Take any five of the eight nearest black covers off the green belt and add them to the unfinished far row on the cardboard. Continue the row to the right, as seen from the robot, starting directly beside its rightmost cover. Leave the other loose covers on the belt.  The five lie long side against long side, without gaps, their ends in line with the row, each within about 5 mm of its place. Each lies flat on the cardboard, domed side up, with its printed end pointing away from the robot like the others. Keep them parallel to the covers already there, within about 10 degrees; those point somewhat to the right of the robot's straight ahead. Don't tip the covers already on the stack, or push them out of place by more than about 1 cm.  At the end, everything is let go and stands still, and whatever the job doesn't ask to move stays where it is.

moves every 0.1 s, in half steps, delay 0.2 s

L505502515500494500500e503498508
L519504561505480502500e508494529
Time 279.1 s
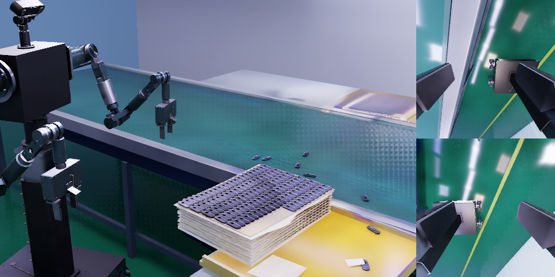C519 R385692614501600499465500406080e322676628 L451695814498600500468500405080e396678842 E500536

R499500504 L534506613510460505500e517488553
L544500660512442504500e521480577
L544490697511430502500e520472593
L538474716508422499500e518466600
L528458723505418496500e517458602
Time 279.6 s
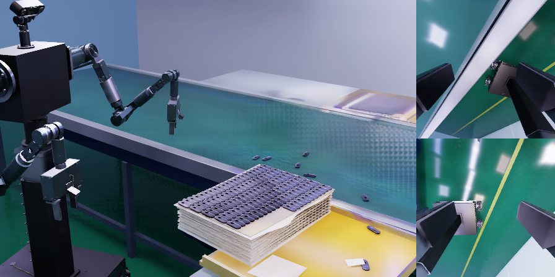C519 R385692614501600499465500406080e322676628 L460696845493600505509506401080e399674854 E500536

L514446714504420492500e513454597
L503440692499426490500e507454587
L494440661496438489500e505456573
L491448618497454491500e502464554
L493466570500474494500e501478532
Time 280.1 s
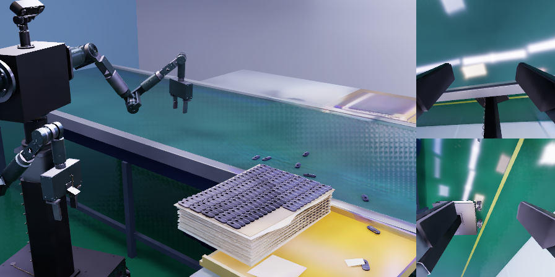C519 R385692614501600499465500406080e322676628 L464682900498600500574502433080e402664876 E500536

L497486529501490496500e498492513
L498496507
L497496503
L497496503
L499498503
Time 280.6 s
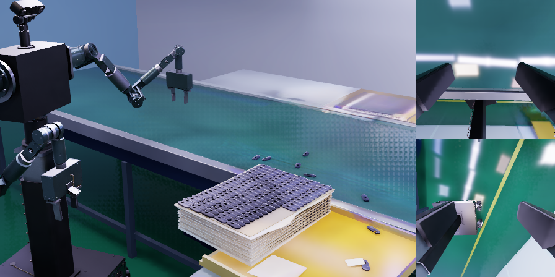C519 R385692614501600499465500406080e322676628 L463679906501600500580499439080e403660881 E500536

hold
B505501497
B510501493
B515501490
B518502487
B519502486
B519502486
B519502486
B519503486
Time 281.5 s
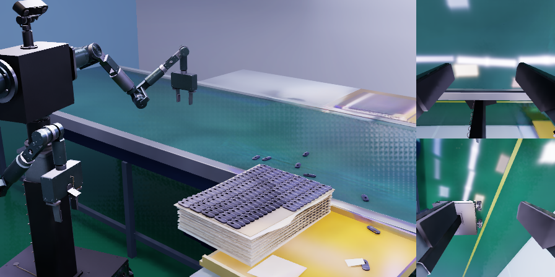C519 R386692610501600499463500407080e324676626 L473679899501600500578499437080e411660877 E500536

B519503487
B519503487
B519503487
B519503486
B519503486
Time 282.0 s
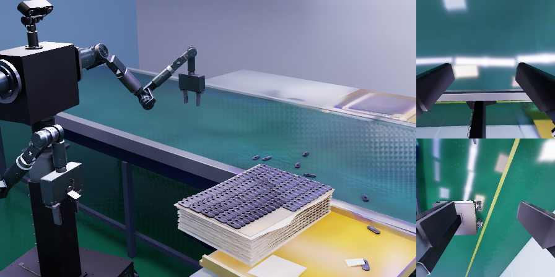C519 R388692606501600499460500408080e326676623 L484679892501600500576499435080e421660872 E500536

B519504486
B519504486
B519504486
B519503486
B519503486
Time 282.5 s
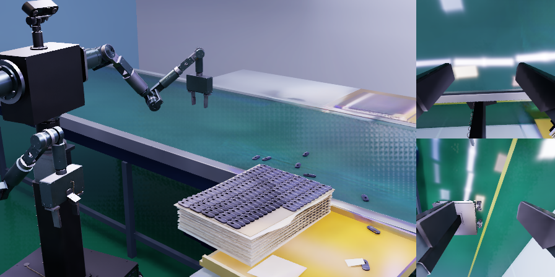C519 R389692602501600499457500410080e327676621 L493679885501600500574499432080e430660867 E500536

B519503486
B519503486
B519503486
B518503486
B518503487
